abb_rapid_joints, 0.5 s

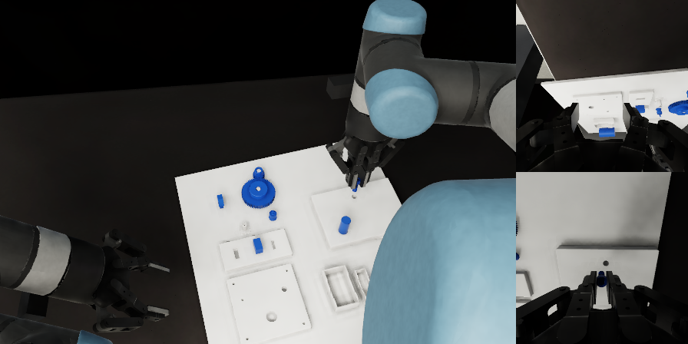R joints -187 -61 92 -109 -90 -21, 603 -188 80, -20 3 -98, 23 -97 -8, 12. L joints -194 -81 139 -163 -130 -113, 402 130 98, 5 -67 -74, 100 7 0, 51. Camera 153 -10 755, 57 -1 -82, -2 -100 0
T_ROB_R: MoveAbsJ [-187.2,-61.1,92.0,-109.3,-89.8,-20.9], vmax, fine, tool0;
T_ROB_R: g_MoveTo 11.7;
T_ROB_L: MoveAbsJ [-193.8,-81.2,139.3,-163.1,-129.6,-112.9], vmax, fine, tool0;
T_ROB_L: g_MoveTo 51.4;

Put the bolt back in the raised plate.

T_ROB_R: MoveAbsJ [-187.6,-60.4,91.5,-109.1,-89.8,-21.0], vmax, fine, tool0;
T_ROB_R: g_MoveTo 0.3;
T_ROB_L: g_MoveTo 51.6;
